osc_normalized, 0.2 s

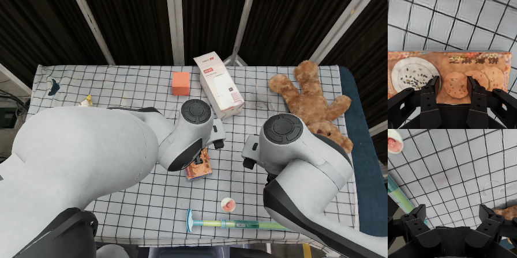R 318 -246 137, -6 -29 -96, 94 -34 5, 82. L 396 14 53, 1 0 -100, -95 -30 -1, 42. Camera 163 5 841, 37 2 -93, 8 -100 1

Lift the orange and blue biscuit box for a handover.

[0.309, -0.141, 0.040, 0.077, -0.034, -0.153, -0.92, -0.023, 0.015, -0.002, 0.000, 0.000, 0.000, 0.00]
